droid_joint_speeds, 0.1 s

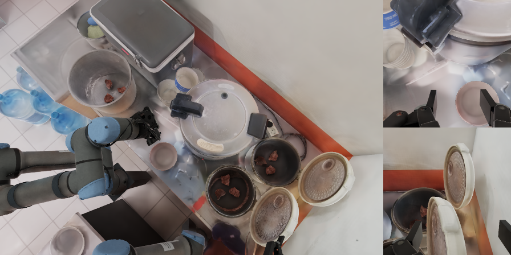R joints 35 -132 117 -119 -47 -38, 430 -373 515, 85 -2 -53, -1 -100 2, 87. L joints 58 -123 111 -100 -81 -13, 382 269 398, 39 -7 -92, -29 -95 -6, 53. Camera 365 30 1225, 15 15 -98, 71 -70 0

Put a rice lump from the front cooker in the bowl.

[0.13, 0.14, -0.15, -0.08, -0.09, 0.13, 0.01, -0.11, 0.04, -0.01, -0.01, -0.02, 0.08, 0.39]
